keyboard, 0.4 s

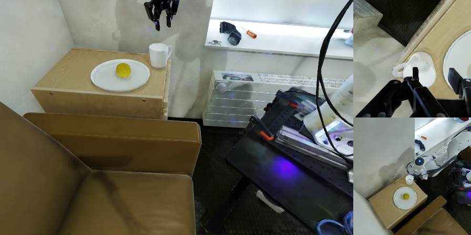R -36 258 743, 4 99 12, -81 10 -58, 44. Camera 449, 5 73 68, 100 -7 0

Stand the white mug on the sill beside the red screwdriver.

> a24 f23 w19 k2 q1 x2
